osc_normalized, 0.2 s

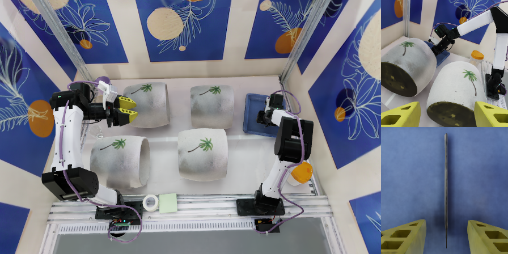R 438 -410 28, 46 -11 -88, -23 -97 0, 37. L 276 181 386, 18 -96 -22, -94 -24 25, 46. Camera -153 -22 988, 50 1 -86, -2 -100 -2

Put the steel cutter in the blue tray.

[-0.060, 0.016, 0.262, -0.001, -0.006, 0.000, 0.21, 0.000, 0.000, 0.000, 0.000, 0.000, 0.000, 0.00]
